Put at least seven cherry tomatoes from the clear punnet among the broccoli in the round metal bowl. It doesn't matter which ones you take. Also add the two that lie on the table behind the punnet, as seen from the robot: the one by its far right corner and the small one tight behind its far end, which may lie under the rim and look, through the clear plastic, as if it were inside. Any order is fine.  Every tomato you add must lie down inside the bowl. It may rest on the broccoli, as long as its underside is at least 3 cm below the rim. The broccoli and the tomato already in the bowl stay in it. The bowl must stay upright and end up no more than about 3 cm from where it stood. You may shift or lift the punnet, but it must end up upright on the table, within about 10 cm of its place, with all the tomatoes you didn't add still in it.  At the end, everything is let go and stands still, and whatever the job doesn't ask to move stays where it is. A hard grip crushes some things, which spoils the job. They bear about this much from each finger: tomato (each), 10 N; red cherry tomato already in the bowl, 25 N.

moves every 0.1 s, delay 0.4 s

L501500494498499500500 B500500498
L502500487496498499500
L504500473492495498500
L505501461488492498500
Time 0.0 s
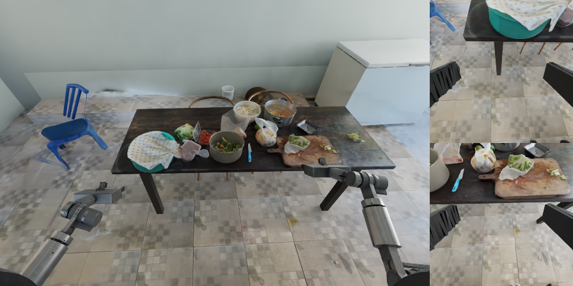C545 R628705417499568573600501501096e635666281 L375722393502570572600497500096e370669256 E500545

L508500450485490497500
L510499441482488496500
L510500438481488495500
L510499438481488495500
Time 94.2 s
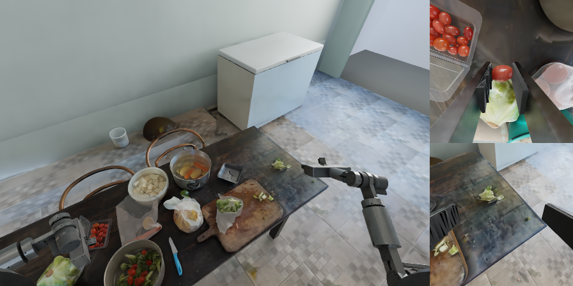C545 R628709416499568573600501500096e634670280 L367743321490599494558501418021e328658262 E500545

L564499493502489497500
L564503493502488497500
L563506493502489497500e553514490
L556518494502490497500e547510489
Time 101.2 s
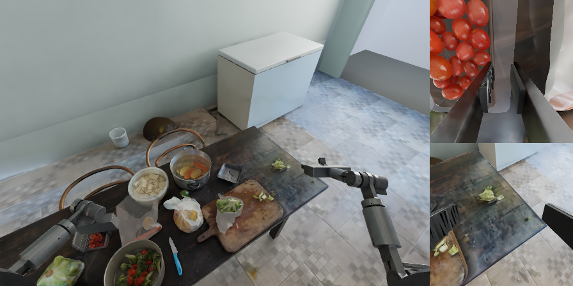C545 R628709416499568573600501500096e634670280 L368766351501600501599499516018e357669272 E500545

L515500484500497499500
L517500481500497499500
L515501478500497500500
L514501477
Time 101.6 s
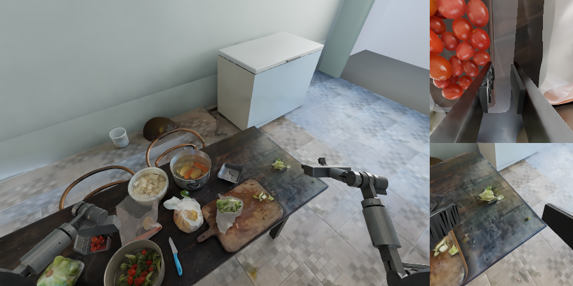C545 R628709416499568573600501500096e634670280 L372766347500600501598499521018e358670268 E500545

L511500479500499500500
L507500481
L505501484499499500500
L504501488
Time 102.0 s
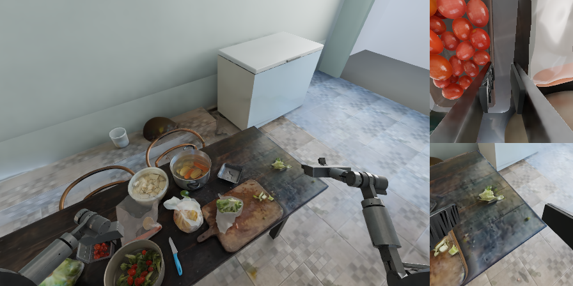C545 R628709416499568573600501500096e634670280 L379766338501600502597499524018e361671260 E500545

L503500492
L501500495
L500500498
hold
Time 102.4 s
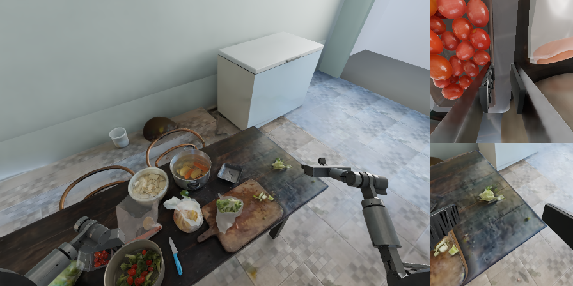C545 R628709416499568573600501500096e634670280 L381766332501600501597499525018e362671255 E500545

hold
hold
L500500499500499500516
L500500499500499500516
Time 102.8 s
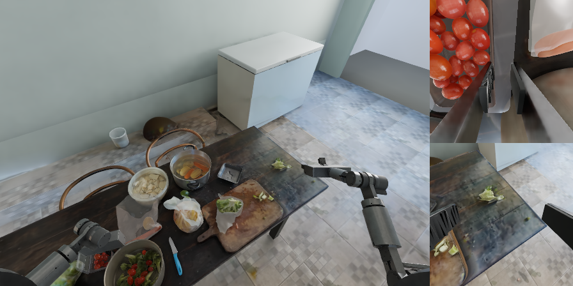C545 R628709416499568573600501500096e634670280 L382766331501600501597499525018e362671253 E500545

hold
hold
hold
hold
L500496500
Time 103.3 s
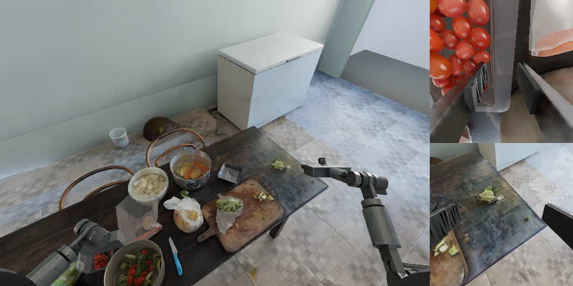C545 R628709416499568573600501500096e634670280 L382766330501600501597499526034e362671253 E500545

L500492500
L500484500
L500477500
L501467501
L502459500
L505455500
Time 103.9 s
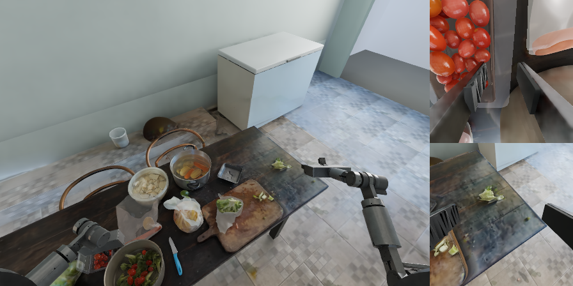C545 R628709416499568573600501500096e634670280 L382762330501600501597499526034e361671252 E500545

L508452500
L509459501
L508468501
L505478501
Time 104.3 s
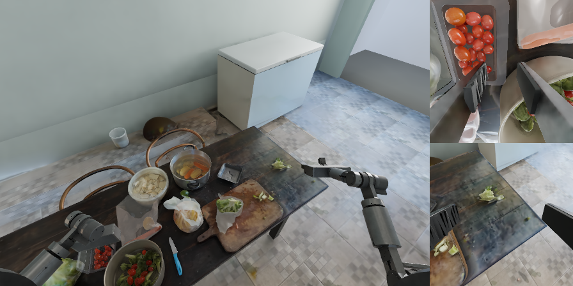C545 R628709416499568573600501500096e634670280 L383744330501600500596499526034e361671252 E500545

L504487501
L502494500
hold
hold
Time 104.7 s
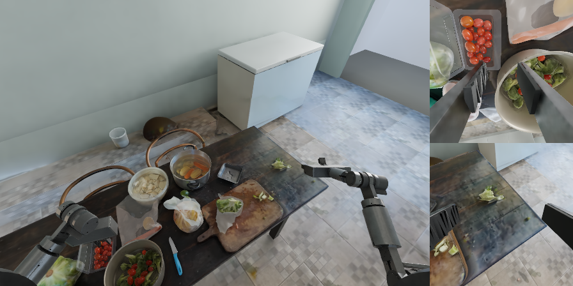C545 R628709416499568573600501500096e634670280 L386730330501600501596499526034e362671254 E500545

hold
hold
hold
hold
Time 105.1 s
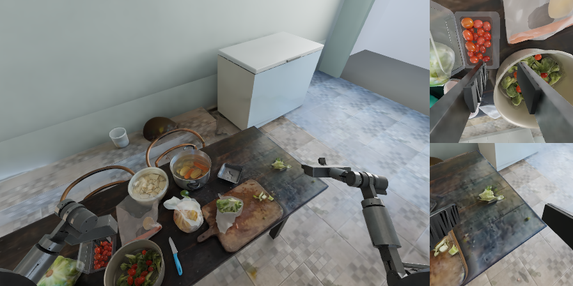C545 R628709416499568573600501500096e634670280 L386728330501600501596499526034e363671254 E500545

hold
hold
hold
hold
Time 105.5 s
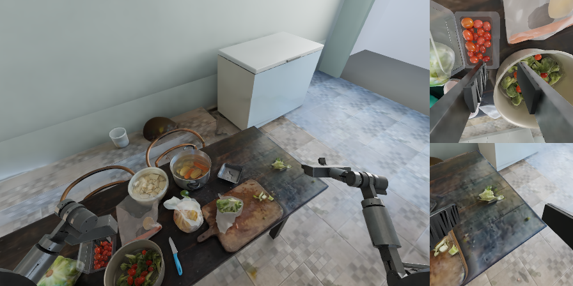C545 R628709416499568573600501500096e634670280 L386728330501600501596499526034e363671254 E500545

hold
hold
hold
hold
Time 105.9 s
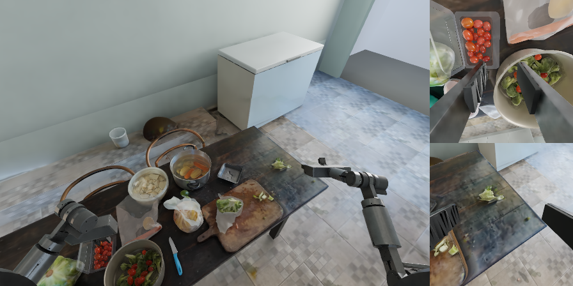C545 R628709416499568573600501500096e634670280 L386728330501600501596499526034e363671254 E500545

done
